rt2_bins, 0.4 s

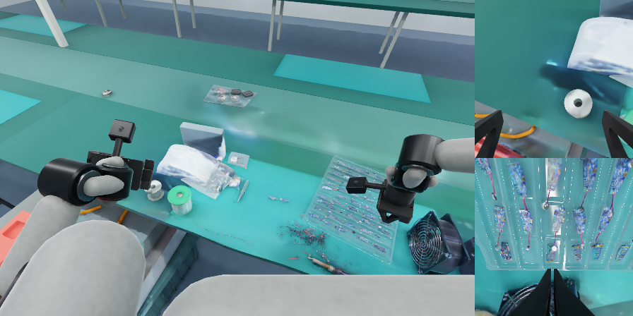R 376 -325 57, -8 -14 -99, 85 -52 1, 2. L 454 330 166, 73 14 -66, -2 -97 -23, 89. Base. Camera 64 63 599, 70 0 -71, 0 -100 0

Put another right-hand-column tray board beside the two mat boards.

0 124 117 123 128 128 125 249 128 128 128 128 128 128 3 128 128 128
